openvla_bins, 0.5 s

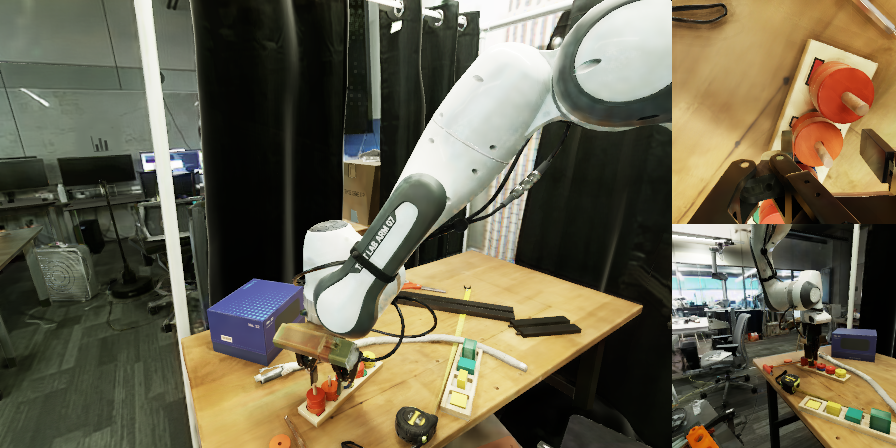R -18 327 670, -1 95 31, -93 -13 35, 51. Camera 527, -5 -96 -27

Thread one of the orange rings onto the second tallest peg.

128 123 126 128 128 128 157
